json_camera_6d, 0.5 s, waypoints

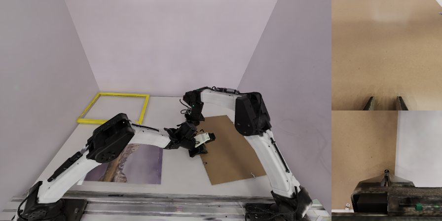R 163 103 757, -2 76 65, -98 10 -15, 1. L 205 206 644, 81 40 42, 6 66 -75, 26. Camera 590, 1 -76 -66
{"right": {"position": [0.163, 0.103, 0.757], "rotation": [0.173, 0.647, -0.743, -0.985, 0.096, -0.146], "gripper": 0.001}, "left": {"position": [0.205, 0.206, 0.644], "rotation": [0.578, -0.633, -0.515, 0.057, 0.661, -0.749], "gripper": 0.026}}

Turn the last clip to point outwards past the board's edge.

{"right": {"position": [0.162, 0.115, 0.759], "rotation": [0.922, 0.256, -0.289, -0.386, 0.591, -0.708], "gripper": 0.002}, "left": {"position": [0.205, 0.206, 0.644], "rotation": [0.578, -0.633, -0.515, 0.057, 0.660, -0.749], "gripper": 0.025}}
